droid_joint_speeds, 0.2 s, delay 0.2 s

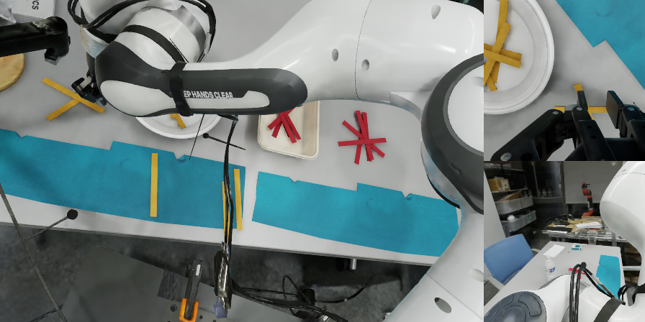R joints -17 56 61 -114 -67 127 18, 452 381 134, 3 -1 -100, -88 47 -3, 27. Camera 53 246 865, 45 -17 -88, 27 -91 31

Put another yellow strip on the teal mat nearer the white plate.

[0.31, 0.22, 0.00, 0.51, 0.04, -0.22, -0.53, 0.70]
